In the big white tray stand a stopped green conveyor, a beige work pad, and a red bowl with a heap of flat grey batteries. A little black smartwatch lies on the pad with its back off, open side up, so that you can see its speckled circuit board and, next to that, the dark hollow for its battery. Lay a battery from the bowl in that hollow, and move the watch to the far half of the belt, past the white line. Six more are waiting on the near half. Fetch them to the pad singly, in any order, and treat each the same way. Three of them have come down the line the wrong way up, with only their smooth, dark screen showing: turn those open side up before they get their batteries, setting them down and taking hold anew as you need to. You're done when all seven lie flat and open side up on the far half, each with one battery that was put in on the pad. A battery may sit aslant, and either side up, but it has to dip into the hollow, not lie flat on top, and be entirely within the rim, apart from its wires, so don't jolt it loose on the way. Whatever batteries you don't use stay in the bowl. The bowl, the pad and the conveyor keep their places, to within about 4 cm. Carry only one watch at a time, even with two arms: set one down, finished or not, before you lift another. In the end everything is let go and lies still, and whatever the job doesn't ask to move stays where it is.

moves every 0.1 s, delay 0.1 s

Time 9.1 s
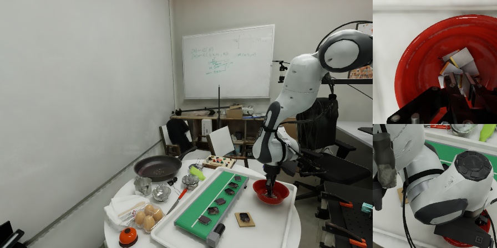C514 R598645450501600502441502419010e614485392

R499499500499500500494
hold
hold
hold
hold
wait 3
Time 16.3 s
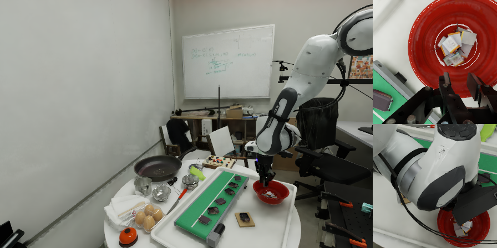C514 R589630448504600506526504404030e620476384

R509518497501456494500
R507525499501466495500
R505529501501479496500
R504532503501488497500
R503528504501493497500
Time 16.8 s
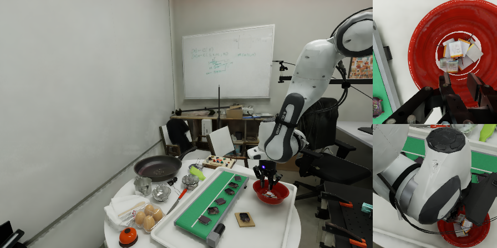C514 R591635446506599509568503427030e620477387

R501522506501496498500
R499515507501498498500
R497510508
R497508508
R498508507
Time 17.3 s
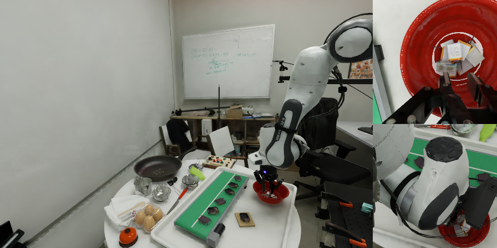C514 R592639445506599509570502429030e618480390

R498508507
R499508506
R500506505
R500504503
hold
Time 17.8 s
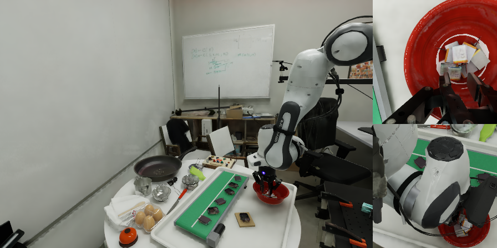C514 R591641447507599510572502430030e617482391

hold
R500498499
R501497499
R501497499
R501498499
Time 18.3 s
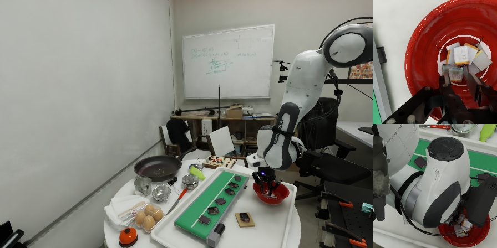C514 R591642447508599510571502430030e616482391

R501498498
R500498498
R500498498
R500498498
R503498500499498499500
R506498502498497498500
R512500506496494495500
R516501509494493493500
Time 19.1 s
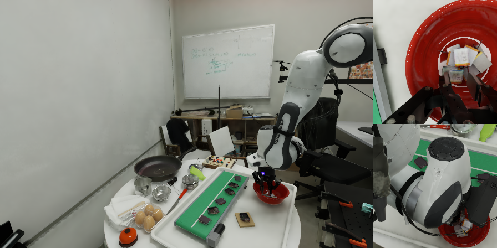C514 R592642448508599510572501430030e616482391

R517504511492492493500
R515507513492491493500
R511510511494493495500
R508513508495494497500
R505513505497496498500
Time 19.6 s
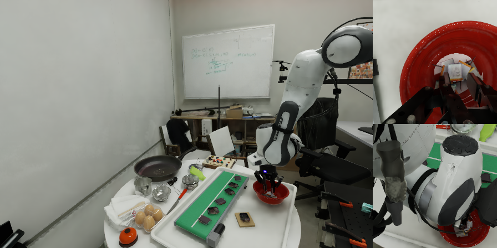C514 R597642451514599505576493435030e617483393

R502513502497496498500
R500510501497497499500
R499508501497497499500
R498507501497497499500
R498507501497497499500
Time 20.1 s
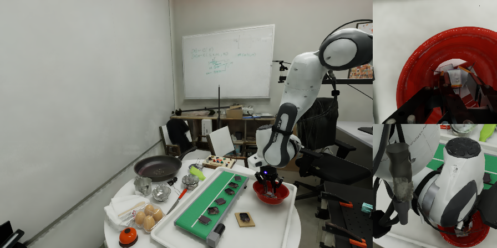C514 R599644452516599505576491436030e617484395

R499506501498498500500
R499505501
R500503500
hold
R499500499499500500470
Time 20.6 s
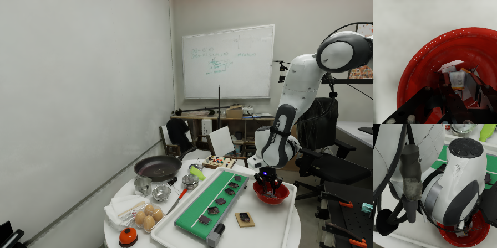C514 R598646452516599503578490438030e616485396

R499499498500500500470
R499499499500501500473
R500499499500501500479
R500499499500501500479
R500499499500500500479
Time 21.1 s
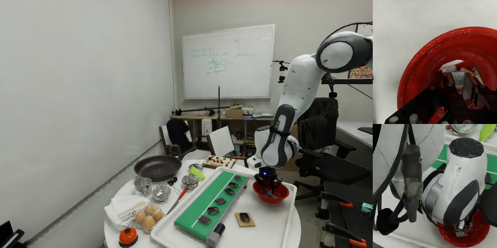C514 R598646452516599503578489438021e616486396

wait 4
R499494499
R499490499
R498479499501496500490
R498469499502492500490
R497460495502484500490
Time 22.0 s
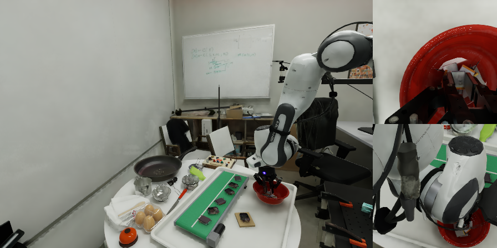C514 R597644452516599503579490439021e617484395

R498454489502478500490
R495458477501471499490
R492464468499466498490
R489475460498464497490
R487484458497465496490
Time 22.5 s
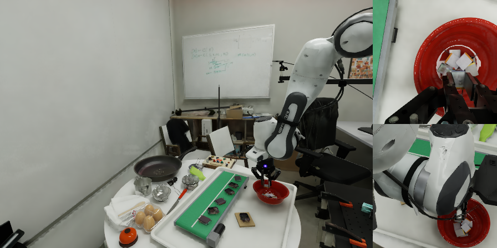C514 R592633449514599509592490462021e621476388

R490490464497471497490
R492494471497477497490
R498495482498484498490
R501495490499490499490
R504495495500494500490
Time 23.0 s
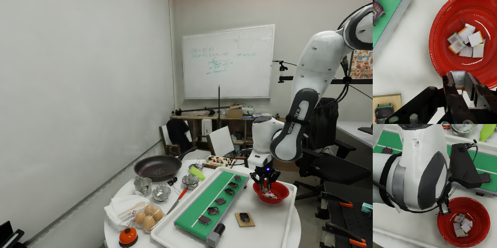C514 R586630437514599509599486497021e623473383

R505495497500496500490
R505495497
R504495497
R504495497
R504496498
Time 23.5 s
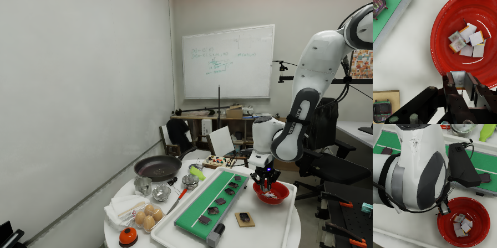C514 R586630436514598510599485501021e623473383

R503497499
R502498500
hold
hold
R498502501
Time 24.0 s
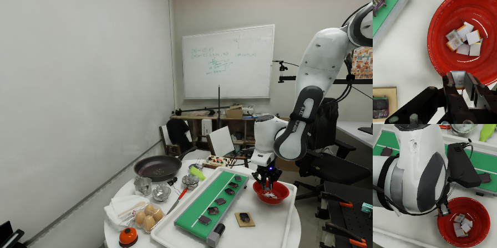C514 R588628435514599510599486503021e625471382

R498502500
R498502500
R498502501
R499502501
R499502502
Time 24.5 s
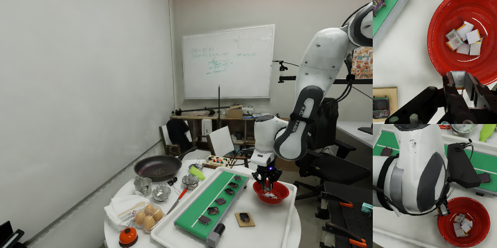C514 R587628435514599510599486502021e625471382

R499502502
R494502499
R490502495501500501490
R477502487502500503490
R466503479502500504490
R451504468502500506490
R439505459502500507490
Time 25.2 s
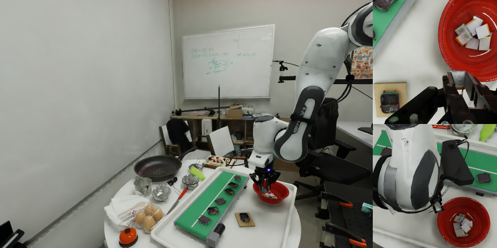C514 R582628431511599511599489501021e624471381

R435510457502500507490
R436515458502500507490
R448524468502501506490
R459531478502501504490
R474534490502501502490
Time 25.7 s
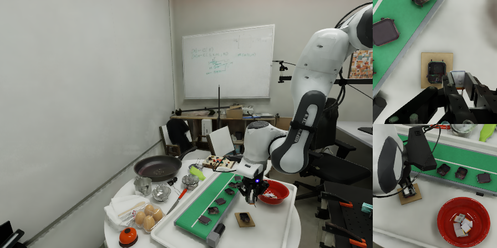C514 R561631415501599513600498502021e618475375

R483534497
R489526502
R492519503
R493511502
R493506501
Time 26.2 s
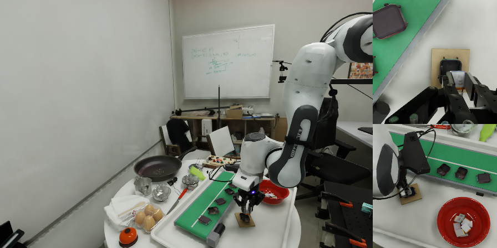C514 R557640413501599514600499502021e610481375

R494503501
R494503500
R495503500
R495503500
R496503500
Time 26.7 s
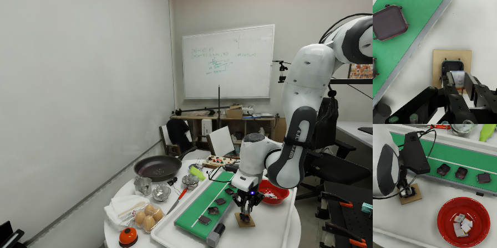C514 R556640414500599514600499502021e609482375

R497503500
R499502501
R500500503
R501499504
R501498503
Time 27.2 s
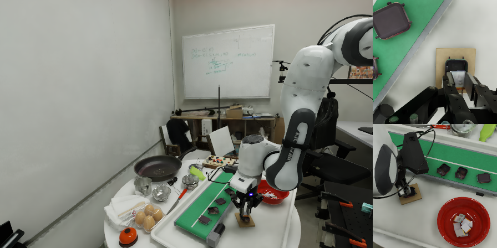C514 R555641413500599514600499501021e608483374

R501499501
hold
hold
hold
hold
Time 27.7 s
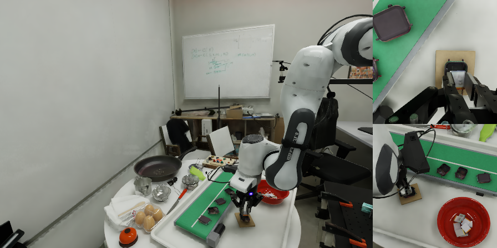C514 R555641414500599514600499502021e608483374

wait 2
R501500500501500501490
R501501500503500501490
R502503501505501500490
R502506500506501500490
R502508500506502500490
R502509500505502500490
R502508501503503500490
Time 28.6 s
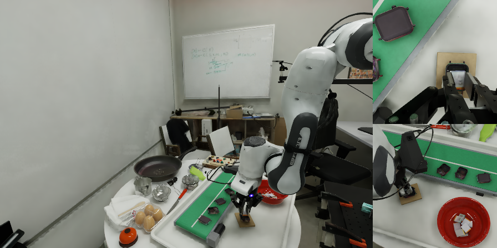C514 R555641414500598519600500503021e606484370

R502506501502503501490
R501504502501503501490
R501502502501503501490
R501502501
R501502500
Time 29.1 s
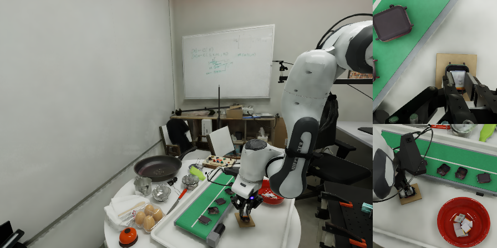C514 R555643415499598522600500503021e605486367

R501502499
hold
hold
hold
R500499501500499499534
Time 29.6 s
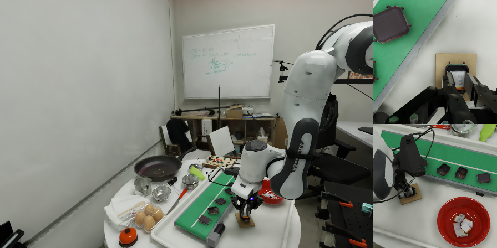C514 R555643414500598522600500501021e604487367

R500499501500499500534
R500499500500500500534
R500499500500500500524
R500499500500500500515
R500499500500500500506
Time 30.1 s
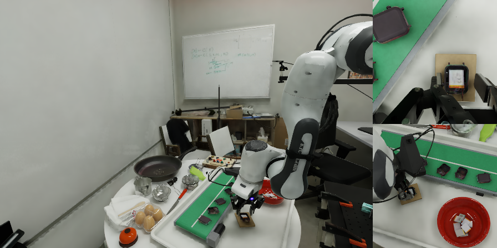C514 R555643415500597522600500501049e604487367

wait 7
R500500499498500500500
R500501499496500500500
R500503499493500499500
R500504500489499499500
R499504501486498499500
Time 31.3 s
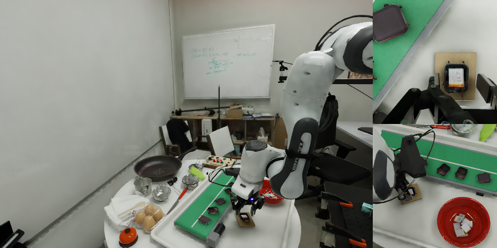C514 R555644414500598521600500500055e604487369

R499504503485498499500
R499502503486498498500
R499502500487498498500
R498501497489498498500
R497501495491498499500
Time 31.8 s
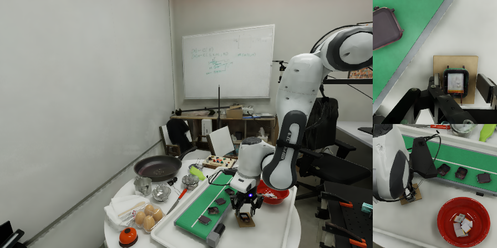C514 R556646415499600506600501501055e609487384

R497500495494498499500
R498500495495498499500
R499501495496498498500
R499501496496498498500
R499500498497499499500
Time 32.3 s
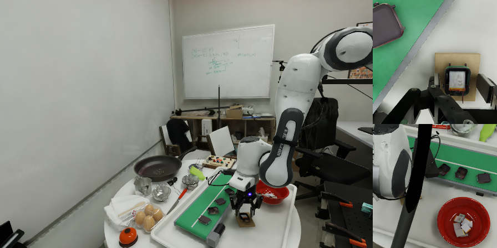C514 R555646414500600502600500501055e610487388

hold
hold
hold
hold
hold
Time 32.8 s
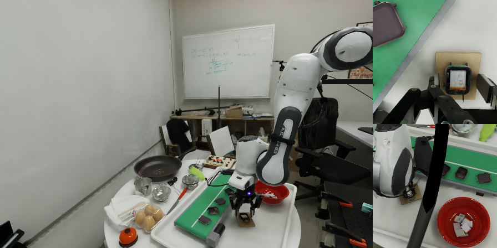C514 R555646414500600499600500502055e611487389

hold
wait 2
R500501500500500500460
R500501500500500500460
R500501500500500500460
R500501500500500500460
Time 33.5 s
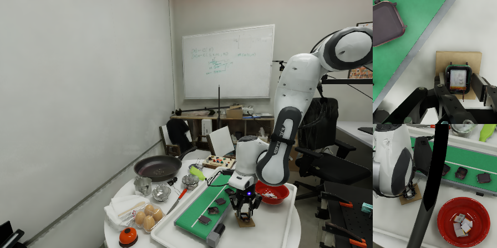C514 R555646414500600499600500502038e611487389

R500501500500500500464
R500501500500500500464
R500501500500500500464
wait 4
R500500500
R500499500
R500493500
R500487500
R500475503
R500463506500501500490
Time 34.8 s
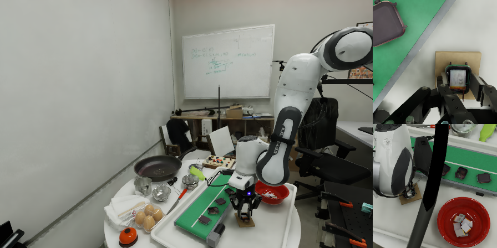C514 R555646414500600499600500502035e611486389

R500455518500504500490
R501451529500507500490
R503459547500511500490
R503468562500514500490
R502480576501517500490
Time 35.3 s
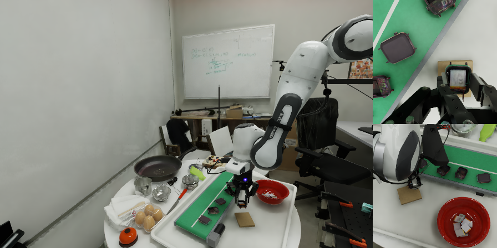C514 R554634423500600499600500494035e617481389

R500489584500519500490
R497495588500520499490
R494500589500520499490
R492504590500521499490
R490505590500522500490
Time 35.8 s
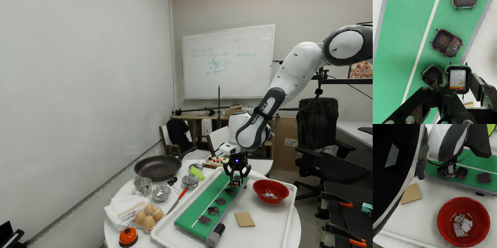C514 R556629454500600499596500471035e619484398

R489506586500521500490
R489506583501521499490
R490509569501518499490
R490512558501515499490
R491514540501511499490
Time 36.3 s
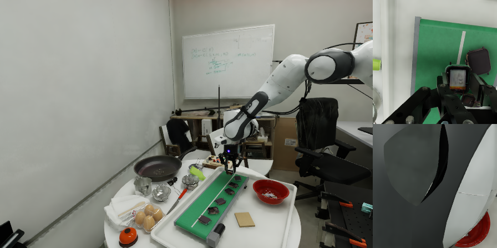C514 R555631483499600499587500450035e617496409

R492514527501508499490
R493510517501506499490
R495506511501505499490
R496501508501504499490
R498498507501504499490
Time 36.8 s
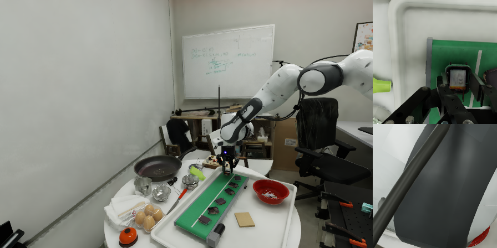C514 R553636490499600499584500445035e615505413

R499496506501504499490
R500496506501504499490
R500496505501503499490
R500496505501503499490
R500497505501503499490
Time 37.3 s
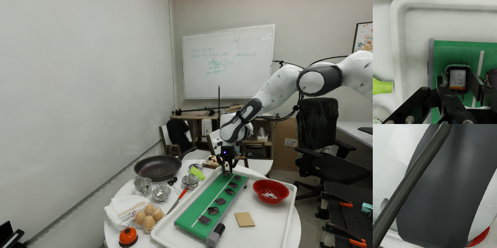C514 R553636490499600499583500444035e615506413

R500498503
hold
hold
hold
hold
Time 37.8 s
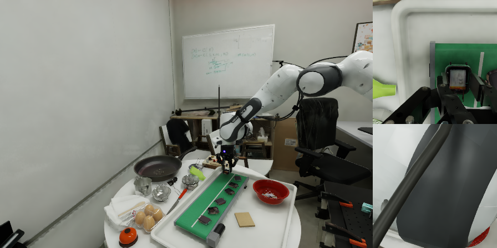C514 R553635491499600499581500442035e615506413

hold
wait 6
R501502500
R501503501
R501506500
R500508501
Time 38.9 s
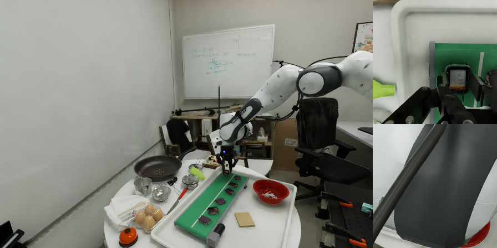C514 R553635491500600499582500442035e615506413

R500509501
R499508502
R499506502
R498503503
R498502503
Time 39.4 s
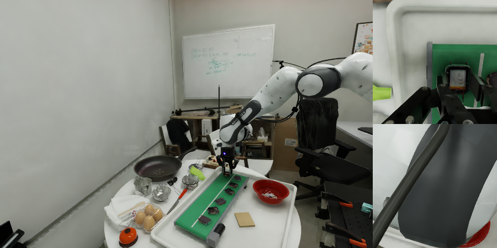C514 R554638491501600499582499442035e614507413

R498501503
R498501502
R499501502
R499501502501500501516
R499501502501500501516
R499501502501500501516
R500501501500500500510
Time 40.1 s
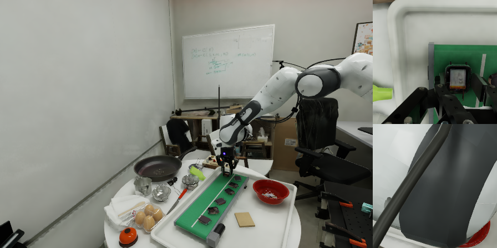C514 R553638491500600499582499442046e614508413

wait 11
R500495499
R500490499
R501481497501506499500
R503473496502512498500
R507470492505526496500
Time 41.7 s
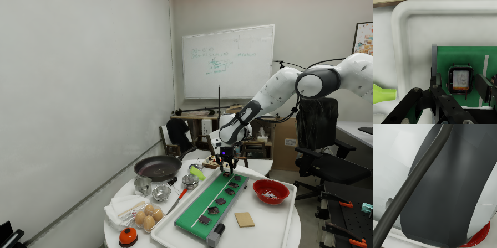C514 R552637493500600501580501440051e614507413

R511470487508537495500
R515477481512550495500
R518483477516560496500
R519489477520566500500
R519492479523566504500
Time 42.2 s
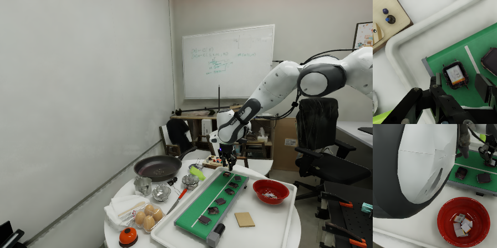C514 R554630492508599510545505411051e609503405

R516493484519550505500
R517493486522550510500
R518494489526555515500
R520495490532560521500
R520496489536562525500
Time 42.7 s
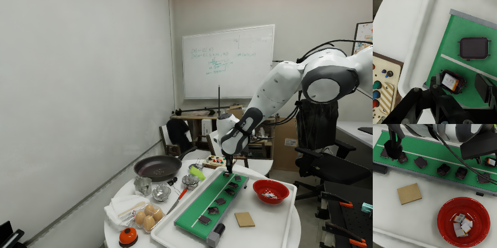C514 R558629486517594529467533412051e599503385

R519496488538560531500
R519494491541557535500
R520492495540551538500
R521489499539546539500
R519489502534537534500
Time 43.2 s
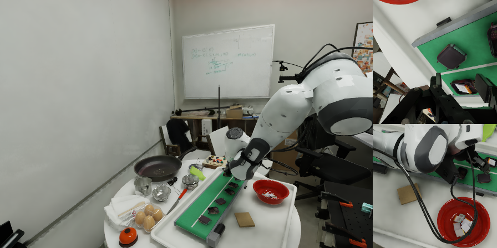C514 R561631479515581556408532477051e590515359

R517489505529529530500
R513490508522519521500
R510491510517512515500
R508489510511507509500
R505487510508504506500
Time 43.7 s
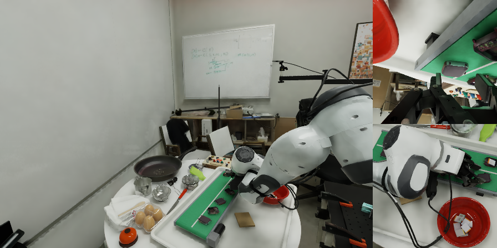C514 R565635477514568572401505513051e589533342

R502485508505502504500
R500484507504501504500
R500484506503500503500
R501484505503500503500
R501485505503500503500
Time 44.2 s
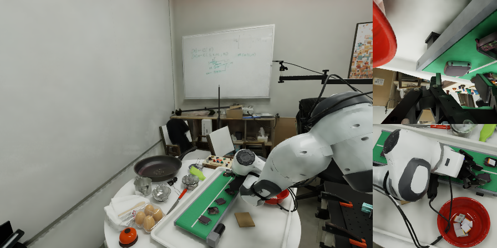C514 R566635478514566574401502516051e589537341

R502487503
R504491501
R504495499
R503498498
R502499498
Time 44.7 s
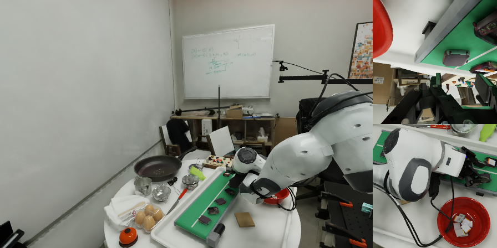C514 R566631480512564576401499516051e589536341

hold
hold
hold
hold
hold
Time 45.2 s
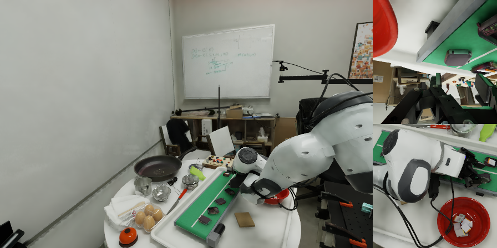C514 R566631479512564576401500516051e589536340

R499503499
R499507499
R499512499499502500500
R499516498
R499519498
R499521499
R499519501
R499516502
R499513502500503501500
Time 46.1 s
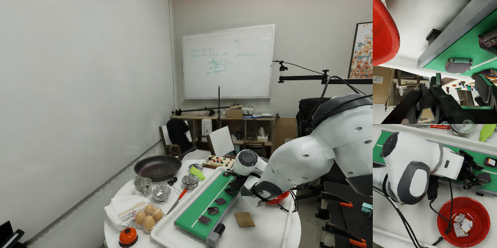C514 R566634478512564576401501515051e589537340

R498512502500503501500
R498511502500503501500
R499510502e499506505
R500507503e499503504
R500504503
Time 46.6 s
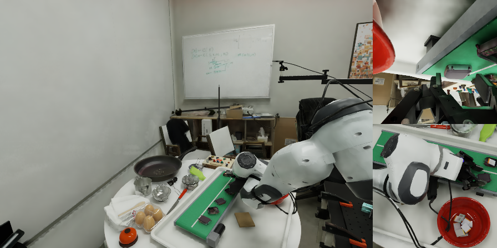C514 R566636478513564576401500517051e589540340

R500501502
hold
R500499499499500500460
R500498499499500500460
R500498498499500500460
